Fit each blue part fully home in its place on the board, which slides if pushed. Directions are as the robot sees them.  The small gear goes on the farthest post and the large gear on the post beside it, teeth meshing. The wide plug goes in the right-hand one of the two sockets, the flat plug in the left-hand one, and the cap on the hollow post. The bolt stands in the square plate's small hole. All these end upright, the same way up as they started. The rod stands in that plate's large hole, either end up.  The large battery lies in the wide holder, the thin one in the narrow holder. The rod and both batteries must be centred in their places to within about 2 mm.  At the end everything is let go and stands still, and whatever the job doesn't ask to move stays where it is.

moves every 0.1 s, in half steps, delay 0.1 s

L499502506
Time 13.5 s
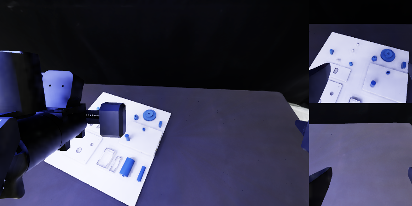C551 R589570289508564576599500490086 L462568301504564577600501493086

L494508520497502502500
L487518541491504505500
L480530559486508508500
L471542574485508509500
L464556586482510509500
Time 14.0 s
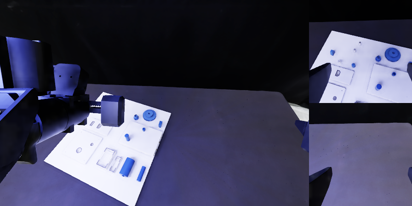C551 R589570289508564576599500490086 L458575311505570571599504489086

L453572592481512507500
L445584593481514507500
L438598590480514505500
L436604582482514504500
L434608572484512501500
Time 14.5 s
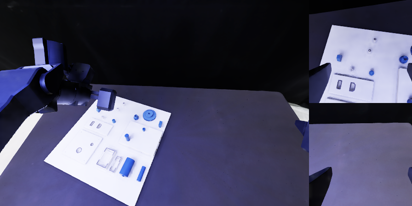C551 R589570289508564576599500490086 L444597333509582557597505477086

L432610558486510499500
L440604544487510498500
L447588533490510499500
L462566521493508497500
L477540512
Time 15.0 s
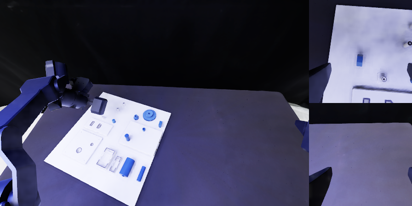C551 R589570289508564576599500490086 L430622343515587547595500468086

L490516504
L497502502
hold
hold
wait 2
L499506506501510502460
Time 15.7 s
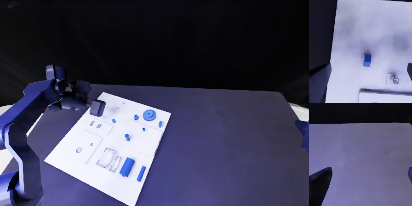C551 R589570289508564576599500490086 L429624343516587547595499468086

L498516508502518503460
L500514507501516502460
L503516505500506500475
L501514506
L503518505
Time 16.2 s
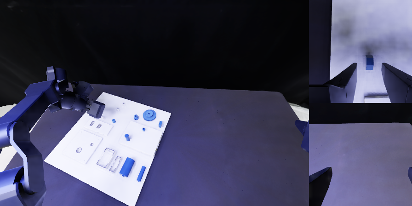C551 R589570289508564576599500490086 L429627345520586546592501460026

L503518505
L503516505
L503516505
L502514503
L500512504
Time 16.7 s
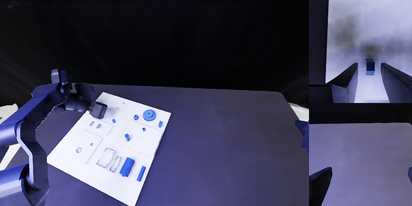C551 R589570289508564576599500490086 L430631346520586546592501460025

L502510503
L501506502
L500502500498500501474
L500502500498500501474
L500502500500500500488
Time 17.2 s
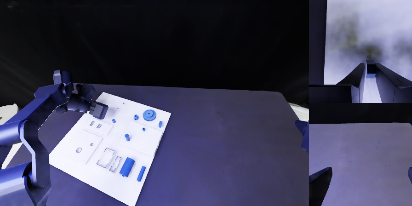C551 R589570289508564576599500490086 L430632347519587546592501460007

L500502500500500500493
L502504499500500500493
L500500500500500500493
L499490498
L502476499
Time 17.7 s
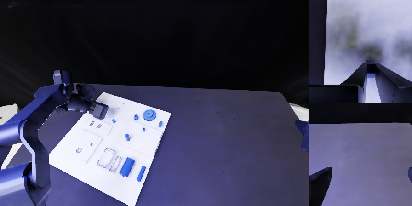C551 R589570289508564576599500490086 L430631347519587546592500460007

L500470500
L498478501
L498492501
hold
hold
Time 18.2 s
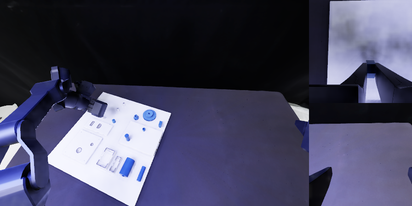C551 R589570289508564576599500490086 L430628347519587546592500460007

L495498489
L485500457495498496493
L478504422489498493493
L476506400488498491493
L482506403488498491493
L490502434493498493493
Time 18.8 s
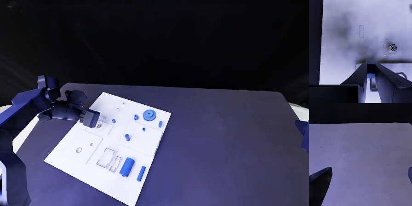C551 R589570289508564576599500490086 L426628329524589539592492462007

L498498473
L500498493
hold
hold
hold
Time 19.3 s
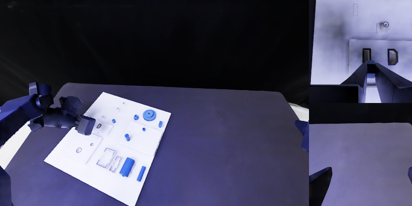C551 R589570289508564576599500490086 L426628325525589538592490463007

hold
L501500506
L503502512
L505502516
L506504513
L505504511
L503502508
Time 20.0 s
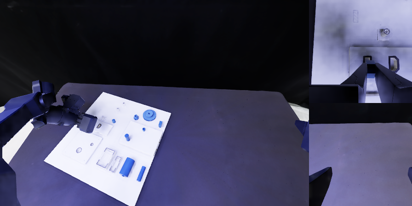C551 R589570289508564576599500490086 L427629328525589538592490462007

L502502503
L500504500
L500508500
L500510500
L499508503
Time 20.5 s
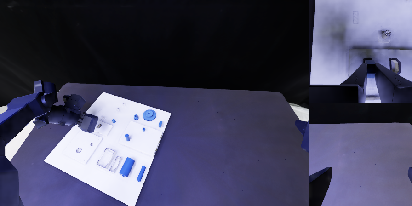C551 R589570289508564576599500490086 L427630328525589539592490462007

L498506504
L498504504
L497504502
L498502501504498502493
L500504500506500506493
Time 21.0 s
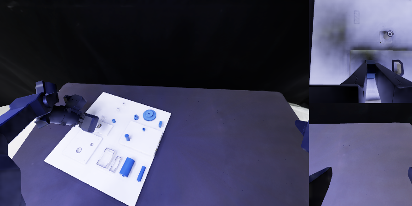C551 R589570289508564576599500490086 L427631329525589539592491462006

L500506500510500508493
L502508499511500510494
L503506498510498508494
L503506498506498506494
L499506498
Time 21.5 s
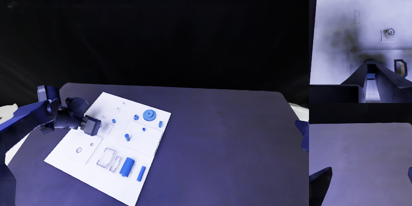C551 R589570289508564576599500490086 L427632328519587546593500462006

L499504498
L499504498
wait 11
L502500499500502500514
L500498500503500501513
L500498500500500500513
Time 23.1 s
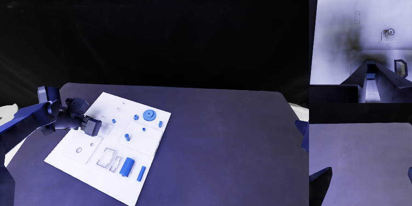C551 R589570289508564576599500490086 L427633328518587546593500462022

L501496502
L501484502503500501508
L500472500502500499508
L500466500
L500464500
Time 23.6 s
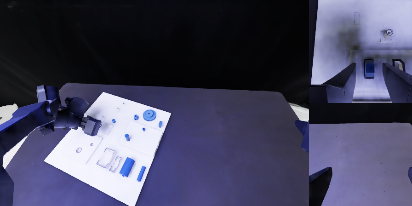C551 R589570289508564576599500490086 L427629328519587546593500462029

L500472500
L499482503
L500492500
L500496500
hold
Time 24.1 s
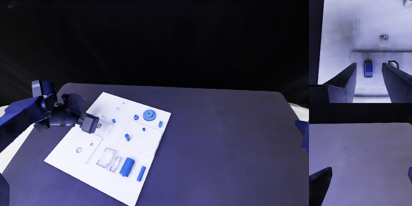C551 R589570289508564576599500490086 L427626328519587546593500462028

L500496500
L500496500
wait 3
L511500503
L544502510498500501500
L590504517497498502500
L634504519496498500500
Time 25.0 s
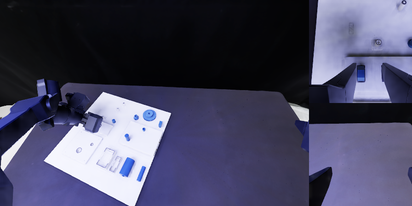C551 R589570289508564576599500490086 L436626330518587545593501462028

L660502512497496499500
L677502501
L685502487499496498500
L682500475501496497500
L666498464503494498500
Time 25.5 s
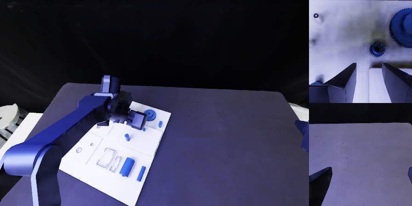C551 R589570289508564576599500490086 L479627329516588544593500464028

L639496459505494497500
L605496464504496495500
L561496477
L525498491
L503498501
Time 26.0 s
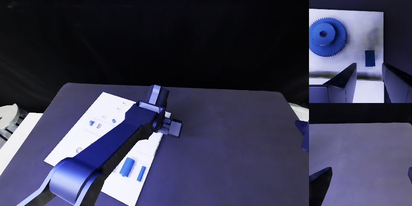C551 R589570289508564576599500490086 L502626322516587547594500467028

hold
hold
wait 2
L503508505
L504520510500498500500
L506526513
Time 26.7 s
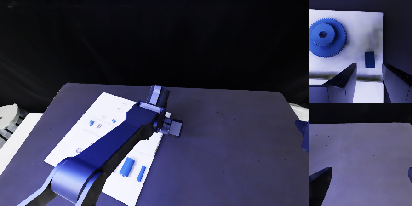C551 R589570289508564576599500490086 L502628323516587547594500467028

L506522513500496500500
L504514507
L502510503
L500510504
L499508503500500500471
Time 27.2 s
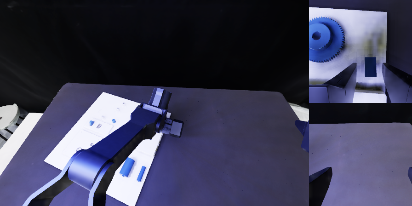C551 R589570289508564576599500490086 L503632325515587547595500469028

L499502503502500499471
L500500500500500500486
L500500500500500500491
L500500500500500500491
L500500500500500500491
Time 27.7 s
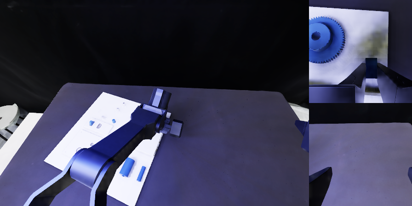C551 R589570289508564576599500490086 L503632325515586548595500469009

L499490498
L500476500
L500468500
L500468500
L500470500
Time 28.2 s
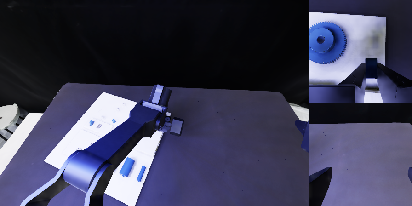C551 R589570289508564576599500490086 L502627325515587548595500469009

L500470500
L500478500
L500490500
hold
hold
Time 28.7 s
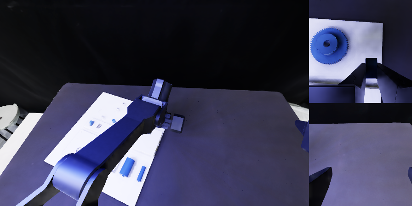C551 R589570289508564576599500490086 L502623325515587548595500469009

hold
L490500504
L457502510497502502491
L416506517493504504491
L376506520492504503491
L350506515491504501491
L335506503491506501491
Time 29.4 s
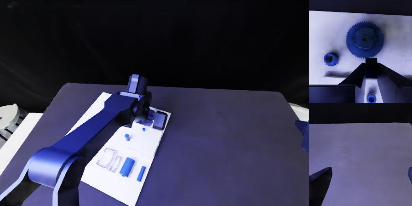C551 R589570289508564576599500490086 L480624329515589543594499467009

L330502492494506499491
L337498483498506497491
L350496475500504496491
L375494469501504494491
L405496472502504496491
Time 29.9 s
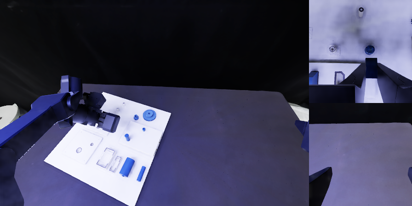C551 R589570289508564576599500490086 L441623324521589540593494464009

L446496481
L481498493
hold
hold
hold
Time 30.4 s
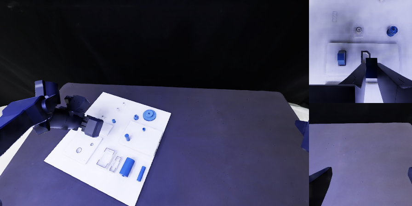C551 R589570289508564576599500490086 L434623321522589541593494462009

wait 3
L500508504
L503514508
L505518511
L504518510
L503516508
L504514507
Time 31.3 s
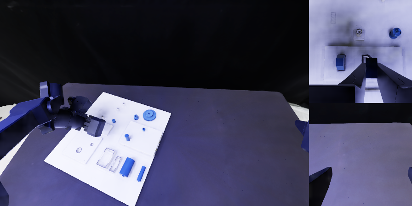C551 R589570289508564576599500490086 L435626323522589541592494462009

L503514505
L501512506
L503510505
L502508503
L500506500
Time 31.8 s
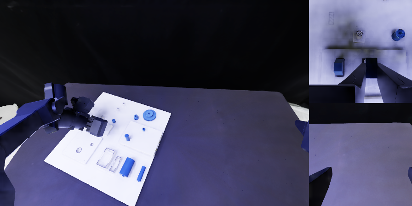C551 R589570289508564576599500490086 L436628325522589541592494462009

L499510498
L500512500
L500508500
L500506500
L498506501
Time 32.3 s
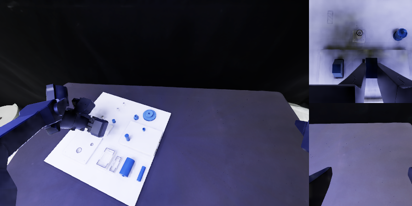C551 R589570289508564576599500490086 L436630325522588541592494462009

L498504504
L498504504
L498504501503500501491
L499504498
L503508498507500503491
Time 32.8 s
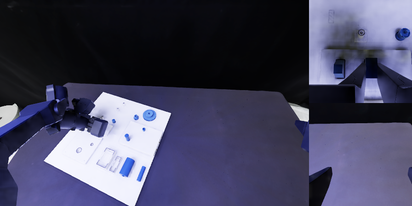C551 R589570289508564576599500490086 L435631325522588542592494462009

L503508498509500506491
L503508498509500506491
L502506499
L501506502
L500504500
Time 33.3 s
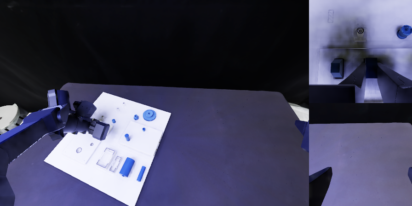C551 R589570289508564576599500490086 L436632325519587546593500462009

hold
hold
hold
L500502500500500500514
L500500500500500500513
L500500500500500500513
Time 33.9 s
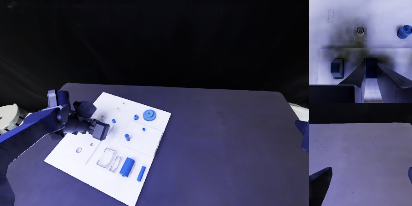C551 R589570289508564576599500490086 L436632325519587546593500462025

hold
L500488500500500500507
L500476500500500500507
L500468500
L500466500
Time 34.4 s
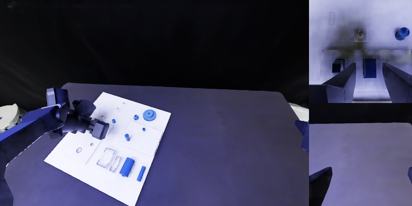C551 R589570289508564576599500490086 L436629325519587546593500462029

L500472500
L500484500
L500494500
hold
hold
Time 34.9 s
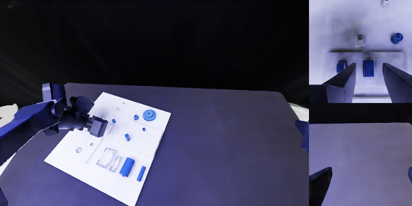C551 R589570289508564576599500490086 L436626325519587546593500462029

L503498501500496500500
L512502504498490501500
L525504506497480502500
L536506508496472500500
L539506509497466499500
L543504509502464499500
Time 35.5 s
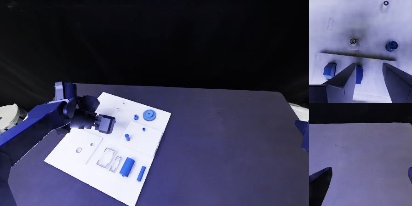C551 R589570289508564576599500490086 L442627326510588546598500479029

L543502509503464498500
L539500506503468498500
L528500504503474498500
L518500503503484498500
L508498502502494499500
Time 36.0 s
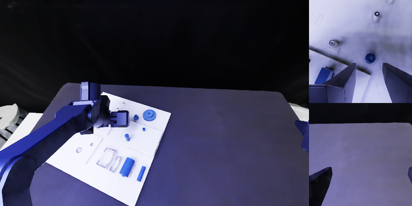C551 R589570289508564576599500490086 L450627328498587549600500503029

hold
hold
hold
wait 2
L499508503
L500514507
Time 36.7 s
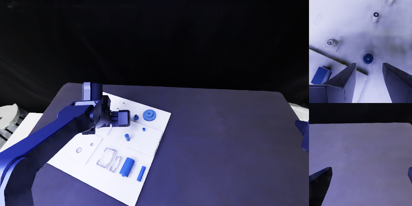C551 R589570289508564576599500490086 L451627328498587550600500504029

L501518509
L500516507
L500512507
L500512507
L501512506
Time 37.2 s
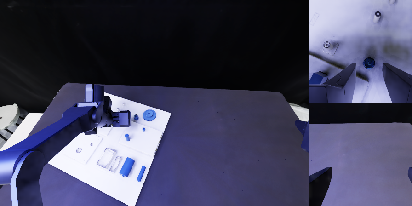C551 R589570289508564576599500490086 L450631330498587549600500504029

L500510507
L501508506
L499506503
L501506502
L499508503
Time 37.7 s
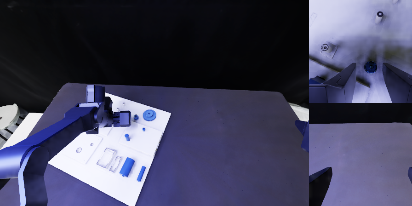C551 R589570289508564576599500490086 L450633331498587550600500504029

L501508502
L501504502501500502470
L500500500501500502470
L502500499500500500485
L502500499500500500490
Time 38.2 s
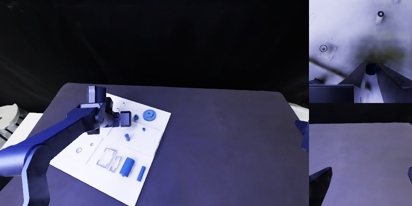C551 R589570289508564576599500490086 L450634331498587550600501504010

L500500500500500500490
L499500498500500500490
L502488499
L500478500
L498480501
L500492500
hold
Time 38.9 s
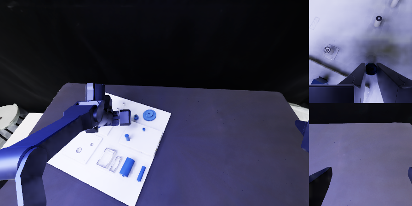C551 R589570289508564576599500490086 L450631331498587550600501504010

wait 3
L473492505500494500490
L423480512500482500490
L409476512500478500490
L447486505500488500490
L491496501
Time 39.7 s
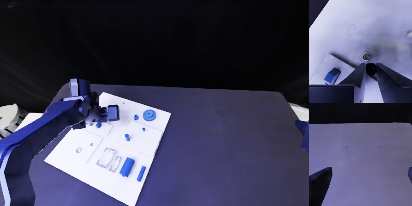C551 R589570289508564576599500490086 L437627332492587549599501515010

hold
hold
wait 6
L499502506
L501502509
L498502513
